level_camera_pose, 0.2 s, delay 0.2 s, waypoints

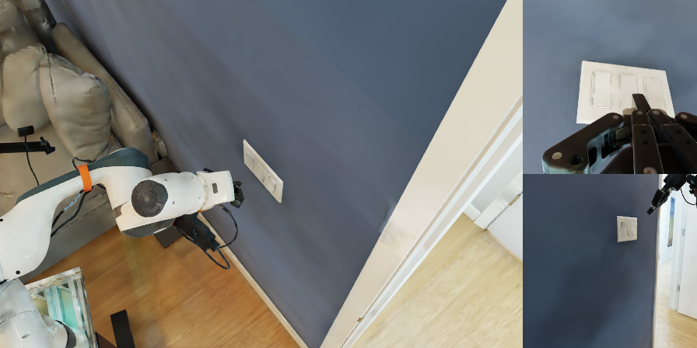R -61 1047 572, 42 76 49, -75 -1 66, 0. Camera 1515, 0 87 50, 100 0 0
R485762393542576549425499566000

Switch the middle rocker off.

R490759395543572554422500562000
